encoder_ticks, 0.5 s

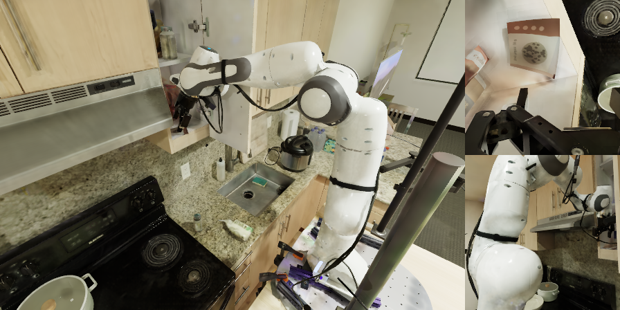R joints 6 8 -3 -100 19 132 -69, 709 83 721, 40 25 -88, -84 48 -25, 86. Camera -44 597 1150, 54 -63 -56, -76 -65 0
2115,2142,2015,914,2259,3554,1268,86

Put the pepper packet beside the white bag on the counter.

2100,2193,2015,941,2309,3558,1206,87
